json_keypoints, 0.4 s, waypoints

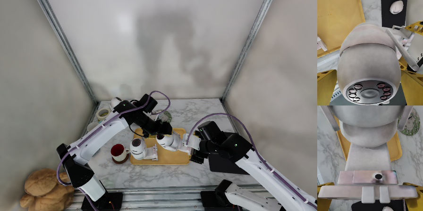R 188 -161 220, 41 35 -84, 90 -29 32, 88. L 219 -12 280, -3 -59 -81, -22 -79 58, 81. Camera -116 -2 841, 69 1 -72, -1 -100 -2
{"right": {"points": [138.0, -203.4, 320.9, 139.1, -145.6, 202.7, 236.0, -177.3, 237.1]}, "left": {"points": [223.4, 58.9, 377.4, 208.6, -51.2, 309.6, 230.4, 28.2, 251.1]}}

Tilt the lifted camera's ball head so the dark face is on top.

{"right": {"points": [139.5, -203.7, 321.3, 161.0, -152.0, 210.1, 220.2, -172.2, 231.9]}, "left": {"points": [224.2, 58.2, 377.6, 207.9, -56.6, 313.2, 232.8, 32.1, 247.8]}}
